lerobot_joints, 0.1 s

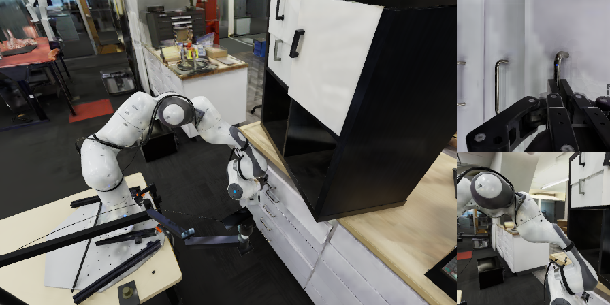R joints -2 49 -19 -107 125 131 -41, 694 -143 36, 77 33 -55, 58 -1 81, 8. Camera 92 -775 919, 40 67 -62, 86 -51 -1
{"j1.pos": -1.8, "j2.pos": 48.9, "j3.pos": -18.7, "j4.pos": -106.6, "j5.pos": 124.9, "j6.pos": 131.2, "j7.pos": -41.4, "grip.pos": 9}

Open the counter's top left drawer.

{"j1.pos": -2.3, "j2.pos": 41.4, "j3.pos": -19.6, "j4.pos": -121.6, "j5.pos": 127.0, "j6.pos": 128.3, "j7.pos": -49.0, "grip.pos": 0}
